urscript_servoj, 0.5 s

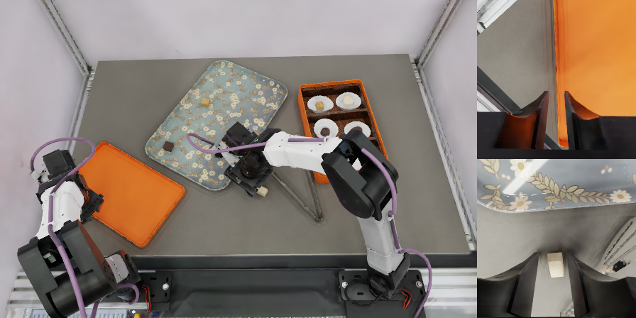R joints 48 118 80 -37 0 -6, 271 -5 16, 15 20 -97, 81 -58 1, 41. L joints 29 69 35 -35 -11 -26, 186 431 55, 22 35 -91, 84 -54 -1, 23. Camera -166 6 951, 49 3 -87, 0 -100 -4
servoj([0.8384, 2.0574, 1.3949, -0.6377, 0.0022, -0.1097]) # right
rq_move(141) # right
servoj([0.5108, 1.1999, 0.6195, -0.6079, -0.1914, -0.4486]) # left
rq_move(193) # left

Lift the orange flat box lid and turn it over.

servoj([0.8319, 2.0110, 1.3117, -0.6299, -0.0059, -0.1195]) # right
rq_move(143) # right
rq_move(194) # left
